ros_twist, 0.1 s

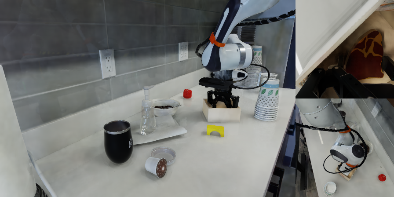R 522 -229 13, -1 0 -100, 100 2 -1, 68. Camera 67 528 368, 76 -57 -31, -61 -79 -4

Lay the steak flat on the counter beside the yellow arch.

twist: {linear: {x: 0.000, y: 0.000, z: 0.000}, angular: {x: 0.00, y: 0.00, z: 0.00}}
gripper: {position: 0.027}
